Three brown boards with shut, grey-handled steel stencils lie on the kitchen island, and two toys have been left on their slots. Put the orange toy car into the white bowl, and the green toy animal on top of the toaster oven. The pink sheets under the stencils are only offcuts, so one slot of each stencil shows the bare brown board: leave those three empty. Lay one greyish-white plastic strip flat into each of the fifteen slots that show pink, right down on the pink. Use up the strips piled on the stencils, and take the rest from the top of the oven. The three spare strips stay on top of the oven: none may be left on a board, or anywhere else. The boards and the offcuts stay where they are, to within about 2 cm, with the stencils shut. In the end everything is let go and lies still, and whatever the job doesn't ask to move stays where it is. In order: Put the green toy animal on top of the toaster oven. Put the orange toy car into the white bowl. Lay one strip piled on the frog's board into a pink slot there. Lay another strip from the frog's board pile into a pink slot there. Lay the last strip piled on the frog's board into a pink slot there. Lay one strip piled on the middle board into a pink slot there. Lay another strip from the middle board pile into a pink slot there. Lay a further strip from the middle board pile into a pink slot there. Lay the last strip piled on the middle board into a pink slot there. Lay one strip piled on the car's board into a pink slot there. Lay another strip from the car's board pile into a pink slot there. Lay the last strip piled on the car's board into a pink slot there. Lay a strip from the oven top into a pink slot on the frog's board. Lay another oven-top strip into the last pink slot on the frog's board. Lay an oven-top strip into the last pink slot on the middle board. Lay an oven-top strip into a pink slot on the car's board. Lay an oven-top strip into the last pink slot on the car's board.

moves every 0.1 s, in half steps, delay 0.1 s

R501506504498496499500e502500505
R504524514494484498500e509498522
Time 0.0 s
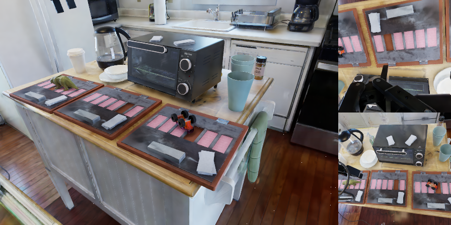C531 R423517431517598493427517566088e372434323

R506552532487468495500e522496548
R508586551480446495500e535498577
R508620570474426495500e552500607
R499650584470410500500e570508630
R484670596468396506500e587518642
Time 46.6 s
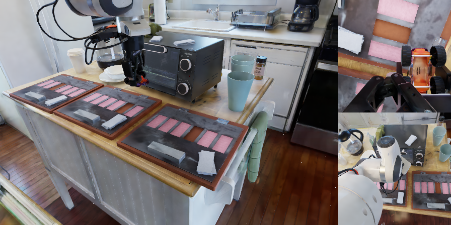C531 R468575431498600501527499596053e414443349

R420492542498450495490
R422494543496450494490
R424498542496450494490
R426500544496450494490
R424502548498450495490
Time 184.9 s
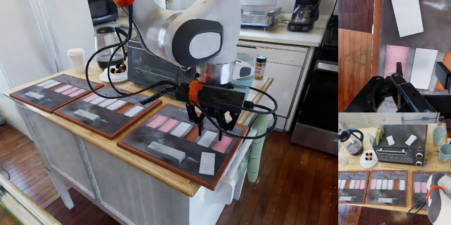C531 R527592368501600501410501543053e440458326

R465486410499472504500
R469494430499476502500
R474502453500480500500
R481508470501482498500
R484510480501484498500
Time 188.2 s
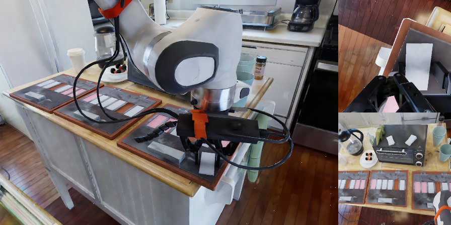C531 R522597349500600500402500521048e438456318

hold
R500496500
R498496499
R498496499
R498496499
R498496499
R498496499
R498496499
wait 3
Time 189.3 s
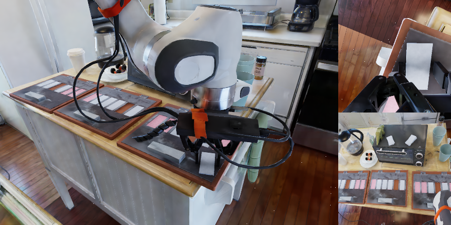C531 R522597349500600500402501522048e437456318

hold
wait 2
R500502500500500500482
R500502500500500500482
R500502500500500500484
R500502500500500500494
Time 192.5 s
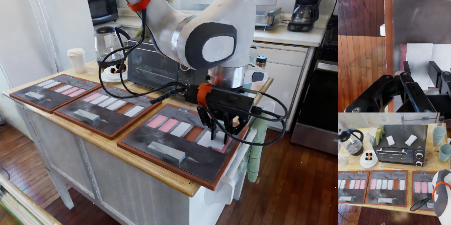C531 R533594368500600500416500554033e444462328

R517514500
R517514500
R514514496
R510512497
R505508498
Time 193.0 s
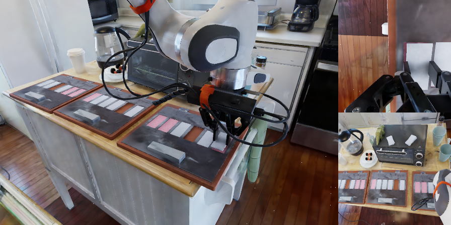C531 R535595368500600500416500555033e445463328

hold
hold
R497494501
R497494501
R496496501
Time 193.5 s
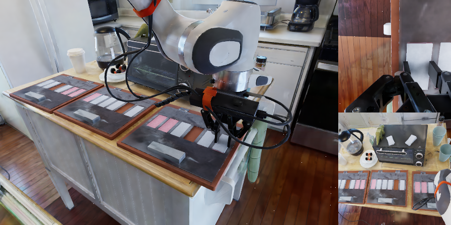C531 R536596368500600500416500555033e446465328

R496496501
R496496499
R496496499
R496496499
R496496499
R496498499500500500514
R496500499500500500511
R496500499500500500511
R496500499500500500505
R496500499
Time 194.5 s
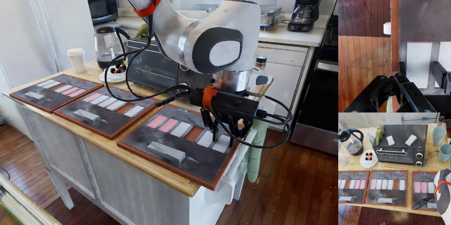C531 R536596368500600500416500554045e446465328

R496500499
R496500499
R496500499
R496500499
R496500499
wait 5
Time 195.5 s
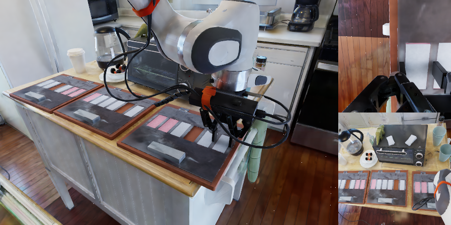C531 R535596368499600499416500554045e446464328

R500500500501500498487
R500502500503500499487
R500502500503500499490
hold
R504500501
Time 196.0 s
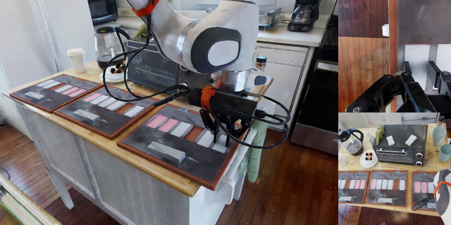C531 R535596368499600499416500555031e446464328

R503500503
hold
hold
hold
hold
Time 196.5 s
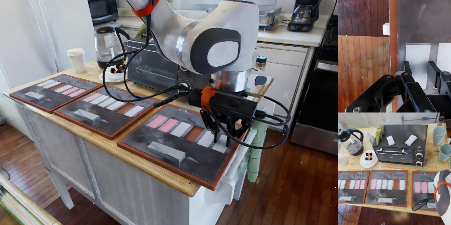C531 R535596368500600500416500555031e446464328

hold
R500486500500500500535
R500472500500500500535
R494432513500504500532
R484398522499508502524
R464378543499514504515
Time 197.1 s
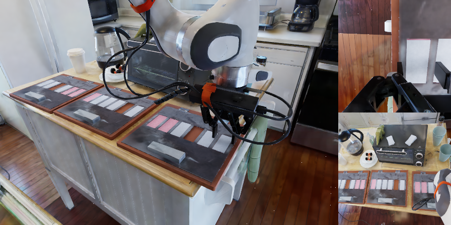C531 R536592369502600501416501555055e444462328

R448368560498520506506
R435376573496524505500
R431388578496524505500
R430400580496526505500
R432404580499526504500
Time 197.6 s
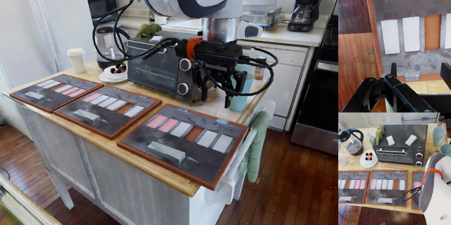C531 R530570381502600501422501563066e434452331

R435406579499526504500
R437404578499526504500
R437402578499526504500
R439402580499528504500
R442400584499528504500
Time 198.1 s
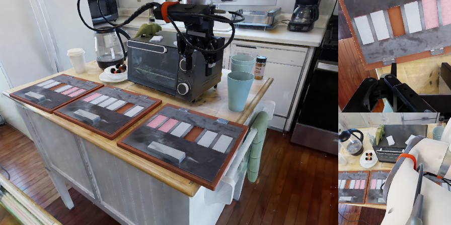C531 R519553397502600501432501573066e423445336

R445398587499526504500
R459404594501526504500
R472412600500526506500
R495430602502526507500
R513448604502526507500
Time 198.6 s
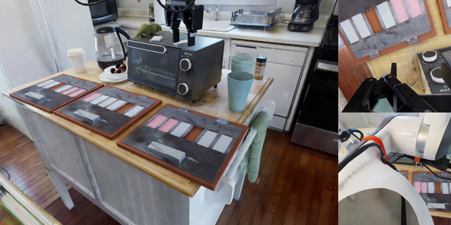C531 R510538410503600499442502582066e416442340

R522472579502520507500
R541490577502520507500
R554500578500520506500
R564504583498518506500
R564506583498514506500
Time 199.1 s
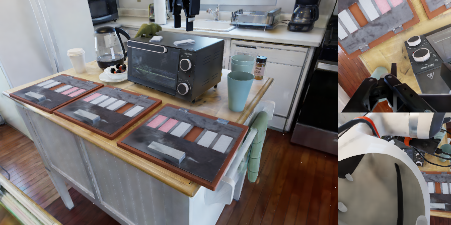C531 R512530426503600501454501589066e422446345

R557508574498510506500
R553510562498508506500
R546510552498506506500
R541508541496504505500
R536508536496504505500
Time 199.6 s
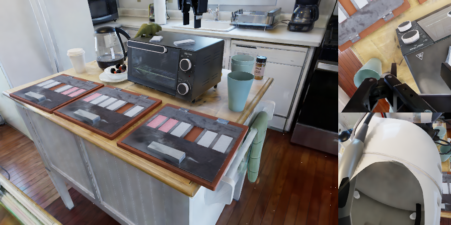C531 R519531436502600502457499590066e432455352

R532508530496504505500
R529510527497504503500
R526512524495504502500
R524514523495504502500
R521516520495504502500
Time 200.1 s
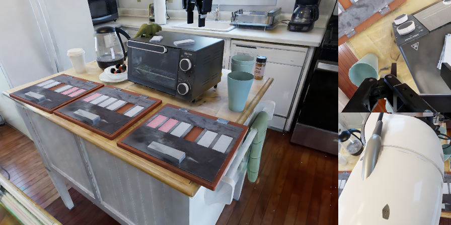C531 R522531441501600502457498590066e436460355

R518514515495504502500
R514514509495504502500
R513512505495504502500
R509510503495504502500
R510510501493504502500
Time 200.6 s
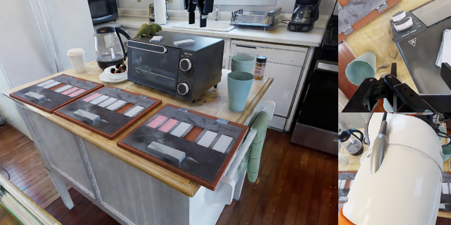C531 R524531443501600502457498590066e437463358

R508510501493504502500
R509508505
R511500506
R511492504
R509488499
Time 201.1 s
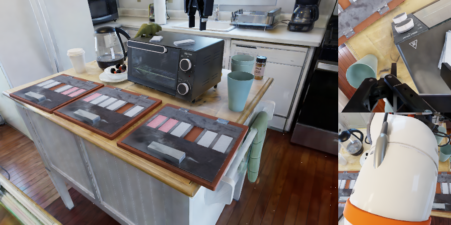C531 R524534443499600499458501591066e438466360

R505490498
R501494498
hold
R496502499
R496502499
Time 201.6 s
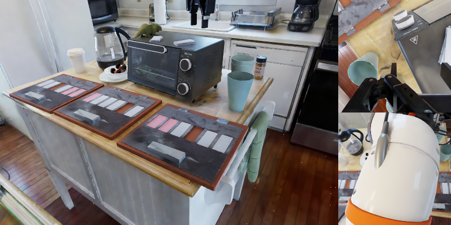C531 R525532443500600499459501591066e439467361

R496502499
R496502499
R496502499
R496502499
R496502499
R496502499
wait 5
R493498508
R488498517502496501500
R474500540
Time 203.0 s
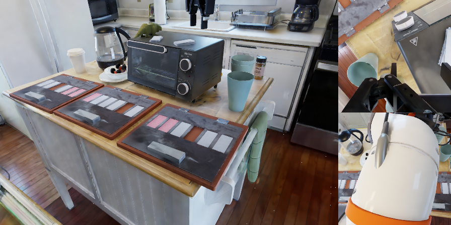C531 R525533444500600499459501591066e439467361

R461502559501494498500
R451510574
R448518584501496498500
R461542571
R477558555
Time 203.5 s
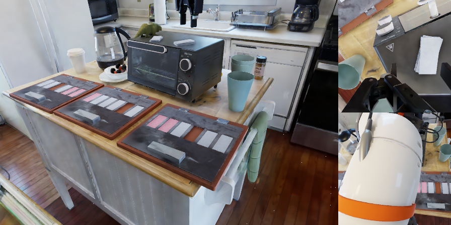C531 R516533454499600499454500589066e437467364

R495560539503500499500
R507560522
R513554513
R512546508
R513540506
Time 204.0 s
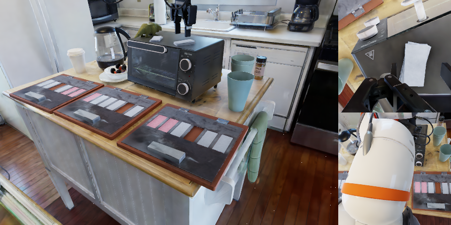C531 R512543459499600499453500588066e437470367

R511534504
R513526505
R514524503
R514524503
R514526503
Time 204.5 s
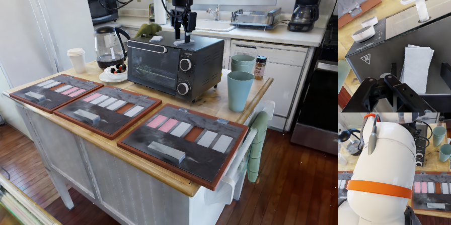C531 R512547460499600499453500588066e437470367

R514526503
R513520505
R513514505
R513510505
R513508505
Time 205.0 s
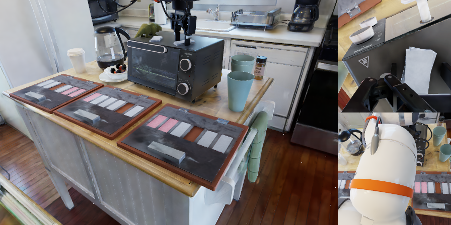C531 R512550459498600499453500588066e438471367

R514508503
R512508502
R508506501
R506506502
R502506501
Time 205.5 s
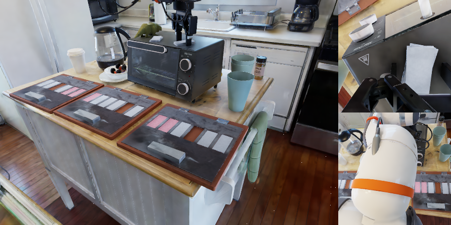C531 R513550460500600500454500589066e438471367

R502506501
R502506501
R502506501
R502506501
R502506501
R502506501
R502506501
R502506501
R502506501
R502490501
R504474501
R504474501
R504474501
R502474501
R499474502
R496476501
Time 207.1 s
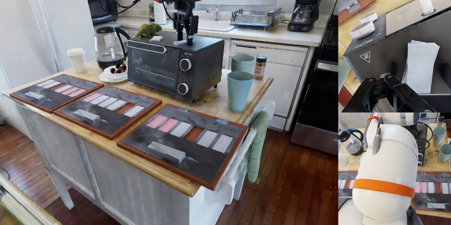C531 R515549460501600501455500589066e438471367

R494482500
R491490501497498501485
R490496503497498501485
R493500502499498502488
hold
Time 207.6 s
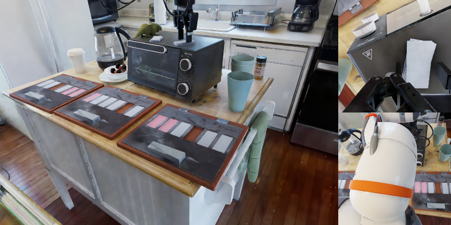C531 R514547460500600500455500589053e438471367

hold
hold
hold
hold
hold
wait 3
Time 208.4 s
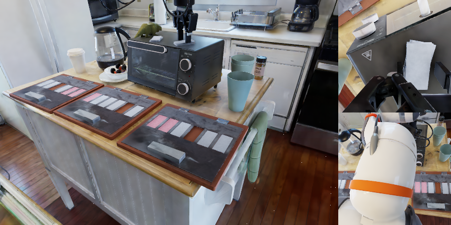C531 R514547460500600499454500589051e438471367

hold
hold
hold
R497500503500500500478
R495502502500500500478
R495502502500500500480
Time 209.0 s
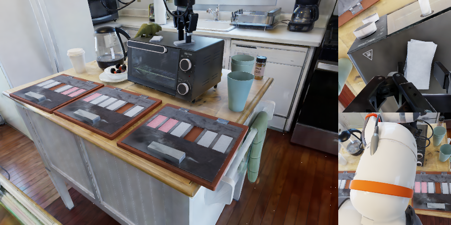C531 R514547460500600499454500589044e438471367

R495502502500500500490
R495502502
R495502502
R495502502
R495502502
R497502501
hold
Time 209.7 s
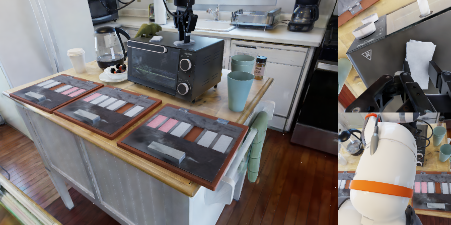C531 R514547460500600500454500589034e438471367

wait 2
R496488499500500500467
R496476499
R478460484
R460444467
R440446446498498499490
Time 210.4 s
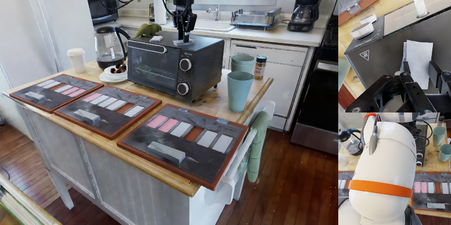C531 R513546461499600500454499589034e437470367

R423454427498496499490
R440470433
R437484426497494497490
R431492424498490495490
R420496420499488496490
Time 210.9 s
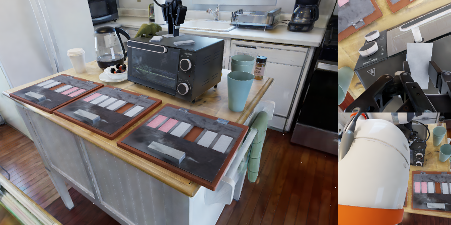C531 R504540455498600500452499588033e432459360

R413494413499486496490
R409494414498486495490
R406496417498486493490
R403502431498486493490
R400508440500484494490
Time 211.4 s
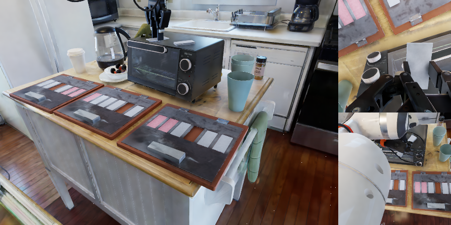C531 R488541445497600500445498584033e420447351

R401516456500484494490
R405520470501484492490
R408524483501486492490
R411526495501486492490
R414528504500486494490
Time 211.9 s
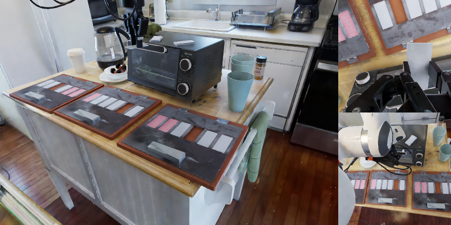C531 R469546441497600500438498579033e408440348

R416528509500484494490
R416528516502486494490
R416528518503486492490
R417528520503488492490
R417526520503488492490
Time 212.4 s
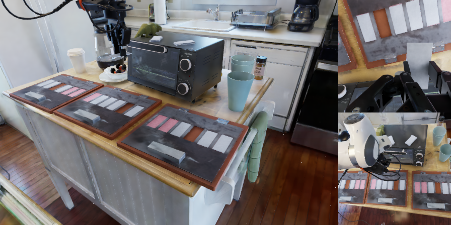C531 R453554445497600499431498572033e404439348

R417526520503490492490
R419526521503490492490
R419526521501490492490
R420528523501488492490
R421530526501488492490
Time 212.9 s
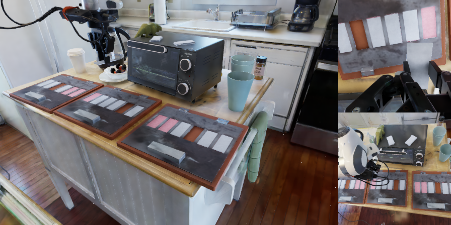C531 R438560448496600499426498567033e402439350

R423532528503488492490
R424536531503488492490
R423538533502486494490
R423538535502486494490
R419538538504488495490
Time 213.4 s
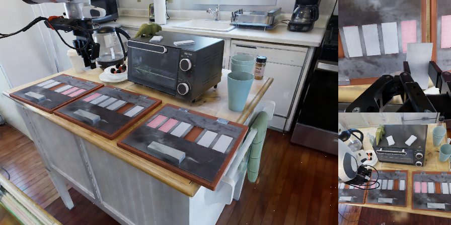C531 R420567453498600498420499560033e401440354

R419538538504488495490
R419538538504488495490
R419538538504490495490
R419538540503492497490
R423540541503496497490
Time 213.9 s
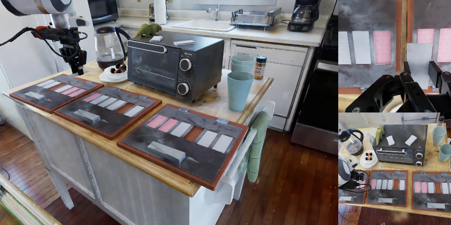C531 R404575457498600498415500553033e404443360

R426544544
R438550544
R452552543
R466548539
R481544536
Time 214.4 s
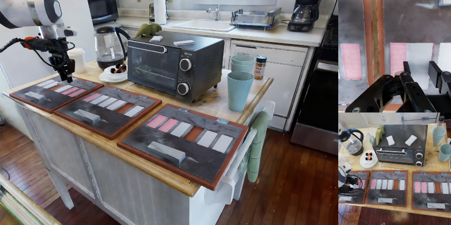C531 R390584460499600498414500552033e405448368

R493538533505500498490
R500530530506500496490
R501524528506500496490
R502520526506500496490
R502514526506500496490
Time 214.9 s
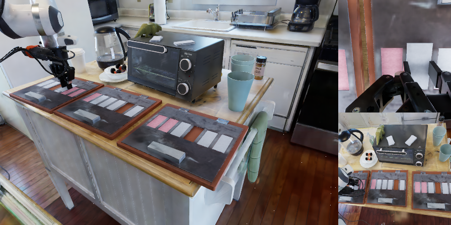C531 R387591461498600498414500552033e407452373

R502514526506502496490
R504514525504502495490
R504512525504500495490
R504508525506500496490
R504502525506500496490
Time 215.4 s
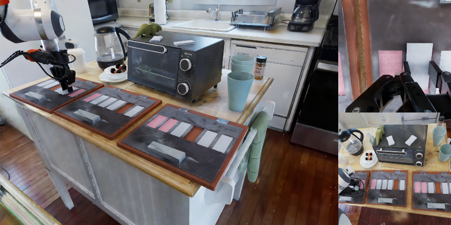C531 R387595461498600497414500552033e408454375

R505498523506500496490
R505496523506500496490
R505496523506500496490
R505496523504500495490
R504496518
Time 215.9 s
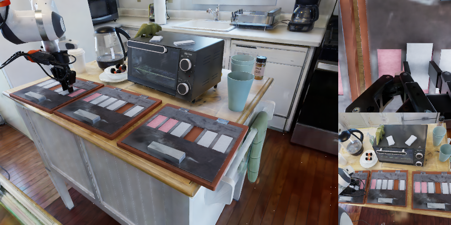C531 R387596462498600498414499552033e408454375

R502498513
R501500504
hold
hold
hold
